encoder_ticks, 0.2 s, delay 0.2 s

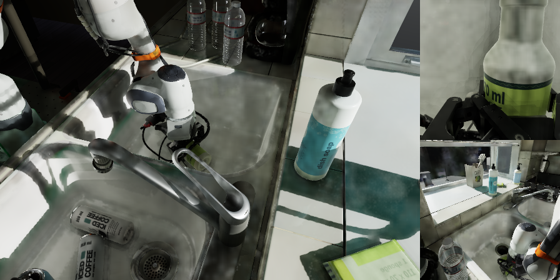R joints 17 35 4 -134 11 176 37, 475 194 -225, 6 10 -99, 48 87 11, 67. Camera 744 -413 515, -21 67 -71, 95 31 1
2245,2444,2096,522,2171,4047,2474,67

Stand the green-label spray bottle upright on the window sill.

2187,2281,2111,516,2231,3877,2493,27
